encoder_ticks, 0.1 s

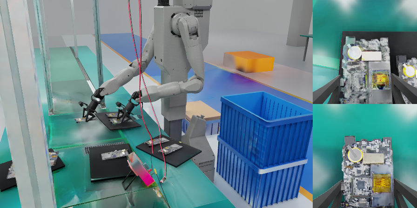R joints -30 3 32 44 -32 -34 -22, 724 11 67, 56 5 -82, 11 -99 2, 71. L joints -12 8 -18 -93 27 32 -31, 493 142 70, 66 9 -75, 14 -99 1, 72. Torso joints -135. Base. Camera 969 2014 895, -35 -87 -34, -93 38 0
1712,2079,2417,2544,1682,1665,1795,71,1915,2138,1840,992,2360,2413,1691,72,-135,0,0,2048

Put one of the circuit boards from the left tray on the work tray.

1692,2098,2426,2479,1684,1697,1815,64,1922,2139,1838,1021,2358,2393,1701,64,-135,0,0,2048
